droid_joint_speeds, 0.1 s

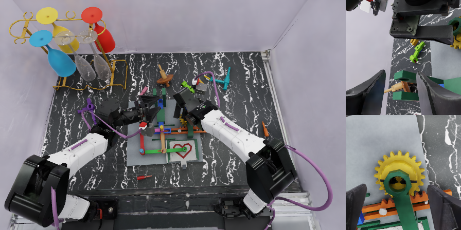R joints 34 109 78 -34 21 44, 376 -96 76, 54 -8 -84, -22 -97 -5, 85. L joints -22 97 45 41 50 65, 381 37 181, 30 -94 -12, -56 -7 -83, 44. Camera 73 -3 839, 37 -2 -93, -2 -100 1

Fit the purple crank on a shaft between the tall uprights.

[0.00, 0.02, 0.02, -0.01, 0.00, 0.00, 0.06, 0.00, 0.00, 0.00, 0.00, 0.00, 0.00, 0.51]
